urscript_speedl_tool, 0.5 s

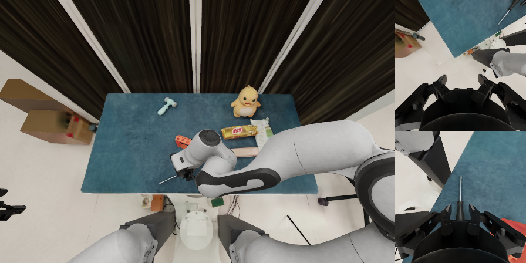R -77 770 123, -36 92 -18, -43 1 90, 47. L -552 508 -6, 3 100 -2, 86 -3 -50, 85. Camera 830, 0 92 39, 100 0 0

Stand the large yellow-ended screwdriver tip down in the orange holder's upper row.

speedl(in_tool([-0.009, -0.001, 0.025, -0.04, -0.01, 0.06]), a=5) # right
rq_move(114) # right
speedl(in_tool([0.000, 0.000, 0.000, 0.00, 0.00, 0.00]), a=5) # left
rq_move(0) # left
